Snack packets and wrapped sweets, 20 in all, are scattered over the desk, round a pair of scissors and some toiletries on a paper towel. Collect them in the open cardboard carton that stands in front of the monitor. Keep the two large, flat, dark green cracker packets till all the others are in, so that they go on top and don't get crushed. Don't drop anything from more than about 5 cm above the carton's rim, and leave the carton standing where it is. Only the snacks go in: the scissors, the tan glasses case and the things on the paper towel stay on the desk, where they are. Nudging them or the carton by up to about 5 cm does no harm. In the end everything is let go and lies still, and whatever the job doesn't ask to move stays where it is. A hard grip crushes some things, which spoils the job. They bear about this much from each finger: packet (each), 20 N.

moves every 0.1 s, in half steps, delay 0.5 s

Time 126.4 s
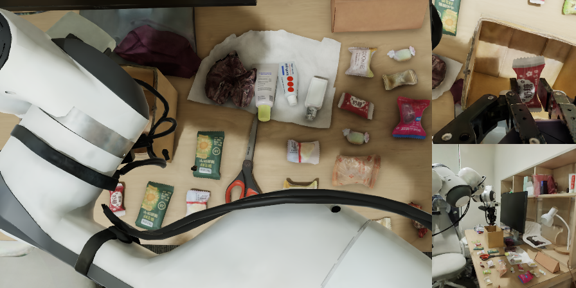C577 R430666295489599509402491483028e527594209

R498512501
hold
R503494500
R503492500
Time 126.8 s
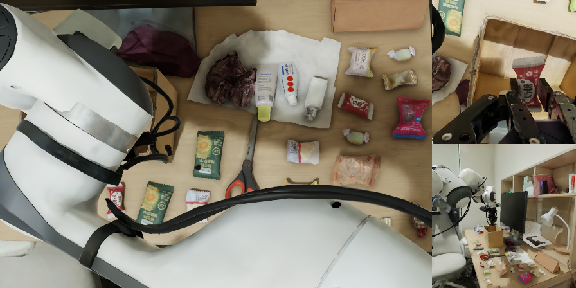C577 R432670296493599508401494486028e526596210

R504494499
R503496497
R502498496
R502498496
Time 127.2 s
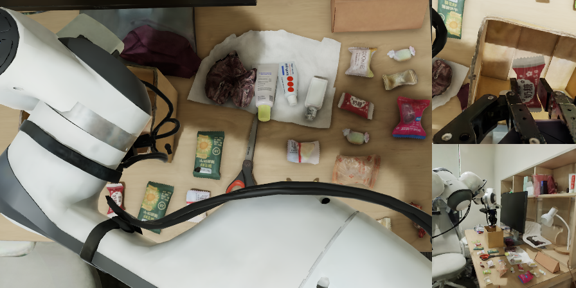C577 R431672296493599508401494488028e525597210

R502498496
R502498496
R502498496
R502498496
R502498496
R502500496
R502500496
R503500497
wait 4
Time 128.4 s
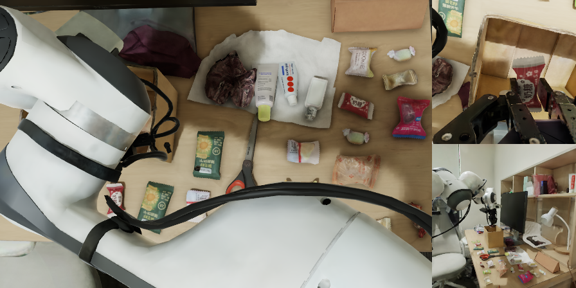C577 R431671296494599508401495488028e525597210

hold
hold
hold
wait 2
R497500500500498500521
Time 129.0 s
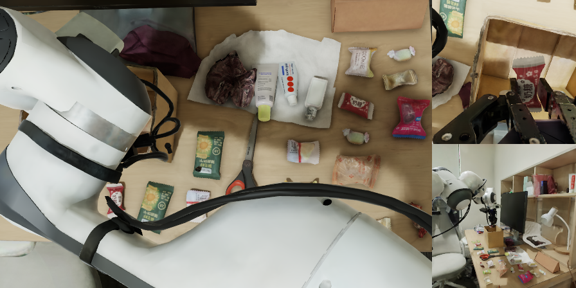C577 R432671296494599508401495488028e525597210

R497498500500498500521
R517500492500498500518
R536502487500498500509
R562504478
R581504473498500501500
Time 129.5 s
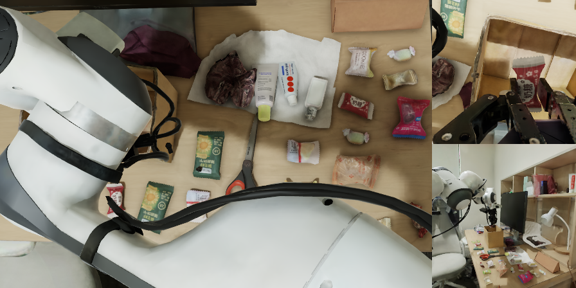C577 R432671296494599508401495488031e526596210

R586502469
R588502465501498502500
R585502462
R585502459503498500500
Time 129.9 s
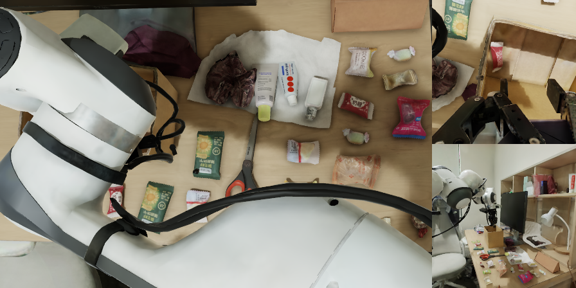C577 R436672295495600507401496487050e529594210

R557498469
R556500470
R557502472503496503500
R566506470503496503500
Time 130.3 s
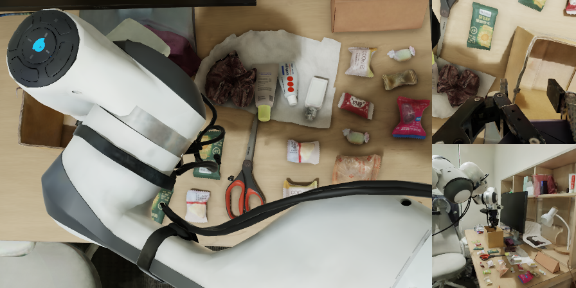C577 R450673291496600505401497487050e541588208

R549500481504496505500
R550502483505496503500
R552502481505496503500
R561506477505496503500
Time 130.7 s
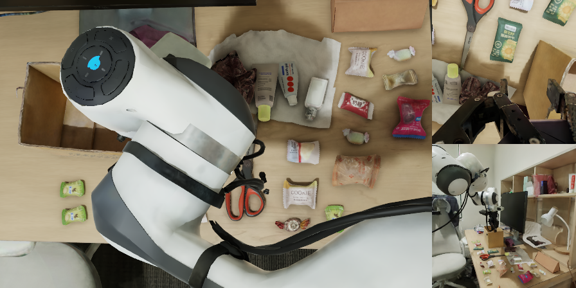C577 R462675286498600504401498487050e551582205

R541498485507496505500
R547498485507496505500
R549498484507494505500
R557500482507494505500
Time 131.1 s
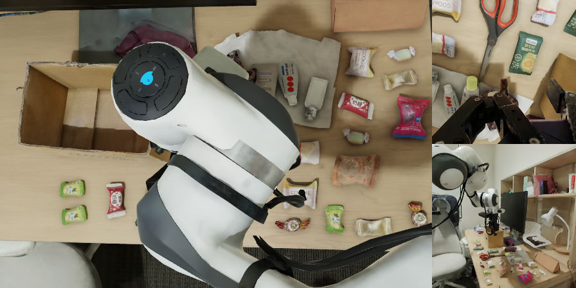C577 R473679282499600502401499487050e558578202

R538494490507496505500
R544494490507496505494
R545494489507494505494
R554496487508494504495
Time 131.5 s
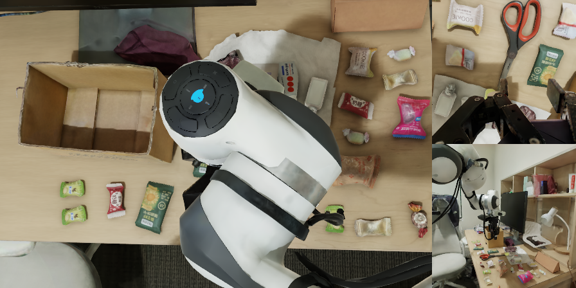C577 R484682278499600501401499487050e564575198

R537490495509494505500
R540492496509496505500
R545494495508494504500
R555496494510494502500
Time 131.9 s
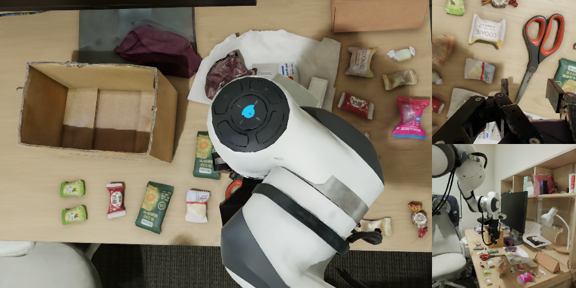C577 R494686274499600500401499486043e570573193

R537490504510494502500
R539490504511494504500
R544492503513494503500
R557496500511494501500
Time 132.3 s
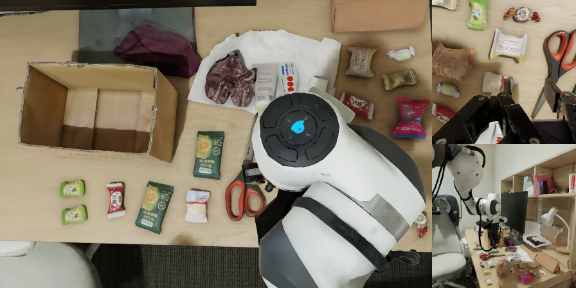C577 R506690269499600498401499486043e576571188

R540490509513494500500
R543492509514492502500
R546492509514492502500
R557496508513492500500
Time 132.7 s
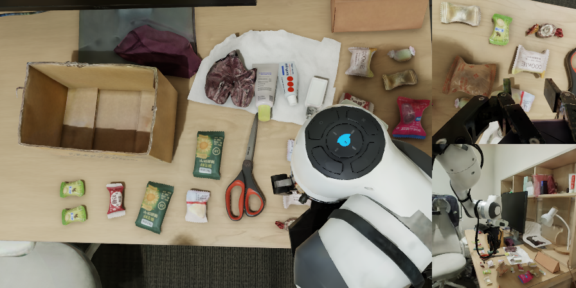C577 R514693265499600496401499486043e579569185

R540490514513492500500
R543490515514492502500
R545492515514492502500
R558496512513490500500
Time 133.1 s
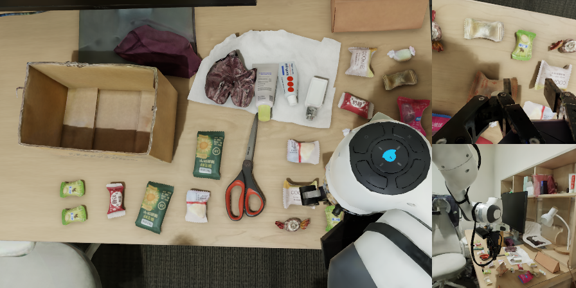C577 R525696261499600495401499486043e583568180

R542490520513492500500
R545492520514492502500
R548494521516492500500
R552496520516492500500
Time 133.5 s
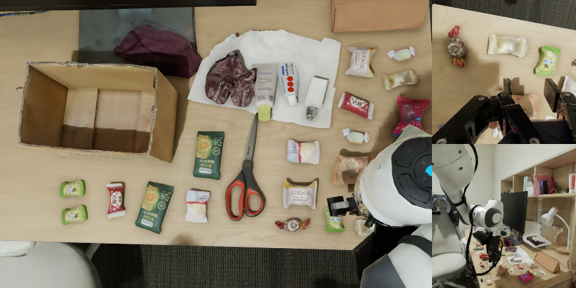C577 R535699257500600494401499486043e586568176

R546496522514492499500
R539494525514492499500
R529490530516492500500
R525488534516492500500
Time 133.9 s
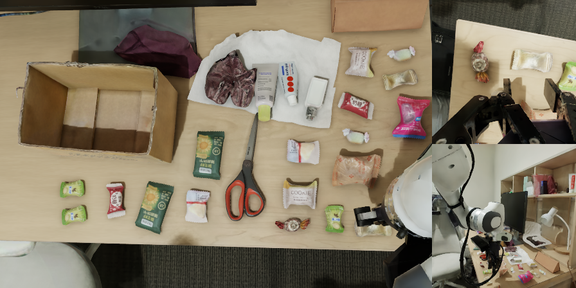C577 R544702253500600493401499485043e590567172

R520486535516492500500
R517486537514492499500
R510484541514492499500
R508484542514492499500
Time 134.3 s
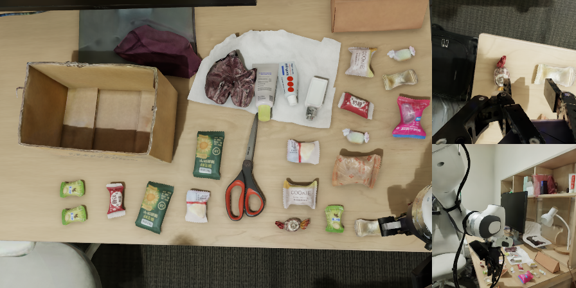C577 R553705249500600493401499485043e592567168

R508482542516492500500
R510484541516494500500
R513484541516494500500
R508484542514494499500
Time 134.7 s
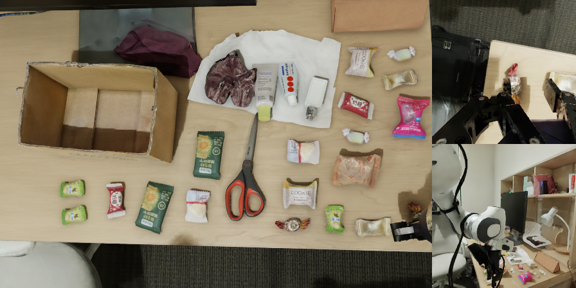C577 R556706248500600493401498485043e593567167

R502482544514492499500
R496480547516492497500
R494478546516492497500
R494478546514492499500
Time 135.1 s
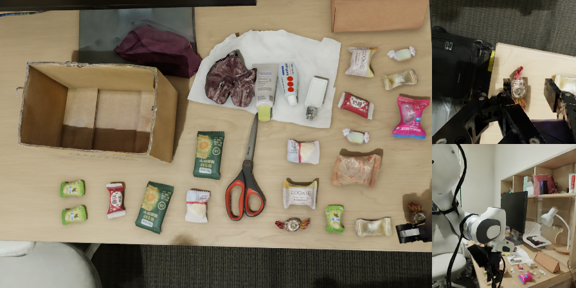C577 R559706247499600493401498485043e594567166

R494478546514494499500
R496480539512494498500
R497484531509496498500
R499488521
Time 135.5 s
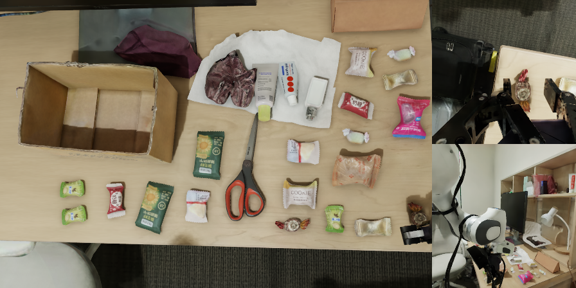C577 R559707247499600493401498485043e594567166

R500494513
R499498506
hold
hold
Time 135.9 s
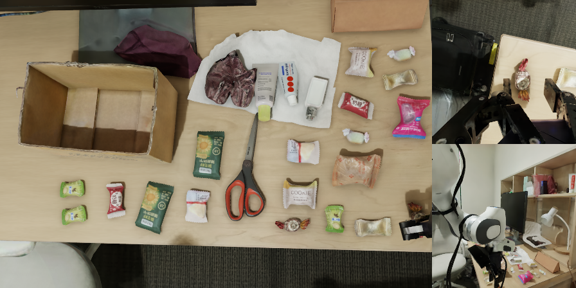C577 R559705251500600499402499482043e593567166

hold
hold
hold
hold
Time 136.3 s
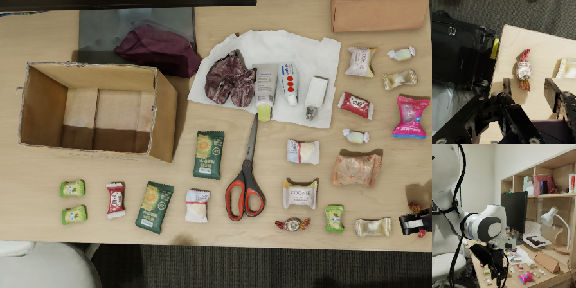C577 R559704253500600500402500481043e593567166

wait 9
R497522500500498500500
R497536503501496502500
R495540504
R492538512
R491534515
R490530516505502503500
R490524516505504503500
R490522516505504503500
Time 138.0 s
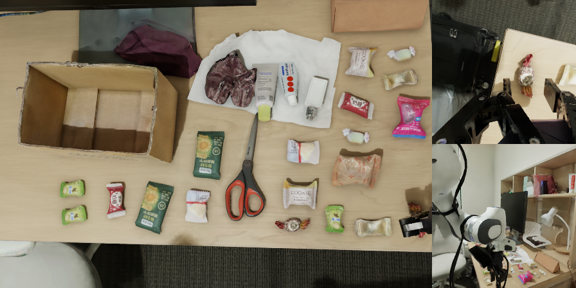C577 R560708251502600499402501479043e593568168

R491514515505504503500
R493514513505504503500
R492514512504506502500
R492512509504506502500
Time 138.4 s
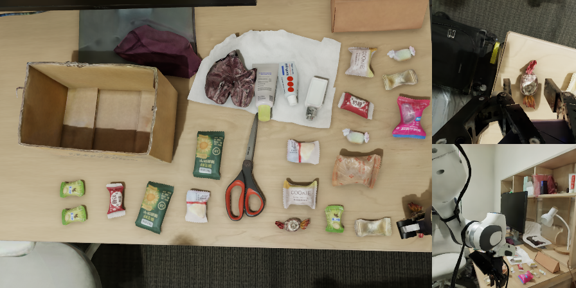C577 R560713251501600498403501478043e595571171

R491510508504504502500
R492506509504504502500
R493502511505504503500
R492500512505504503500
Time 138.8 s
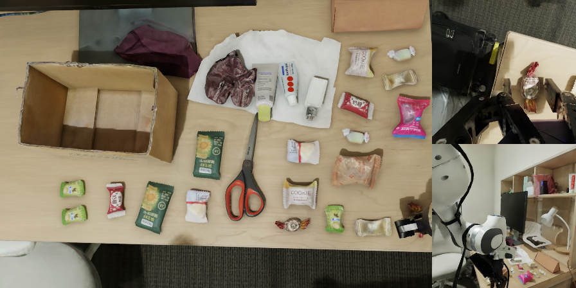C577 R560715251501600498403500478043e596572172

R492500512505504503500
R492500512505504503500
R493502508504504502500
R497502505
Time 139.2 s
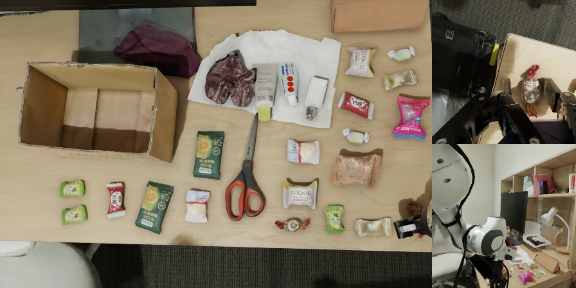C577 R560716251501600497403500478043e596573173

R497502503
hold
hold
hold
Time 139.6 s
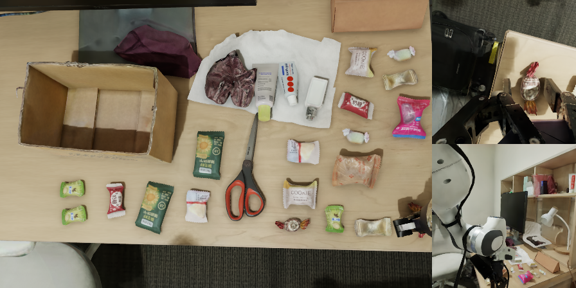C577 R559716252500600499402500479043e596573173

hold
hold
hold
R502500499500500500477
